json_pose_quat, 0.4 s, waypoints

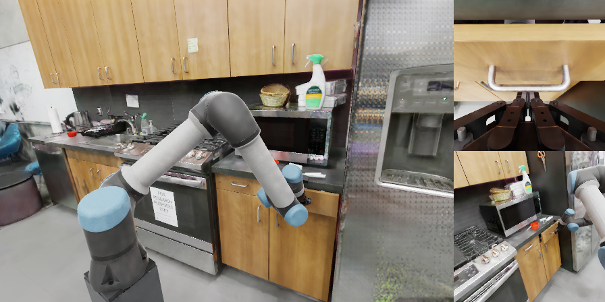R 725 -260 -106, 57 8 -82, 13 -99 0, 1. Camera -204 -552 483, 76 57 -31, 59 -81 -6
{"arm": {"position": [0.725, -0.260, -0.106], "rotation": [0.020, -0.951, -0.064, -0.301], "gripper": 0.001}}

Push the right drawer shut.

{"arm": {"position": [0.745, -0.257, -0.105], "rotation": [0.020, -0.950, -0.065, -0.304], "gripper": 0.000}}
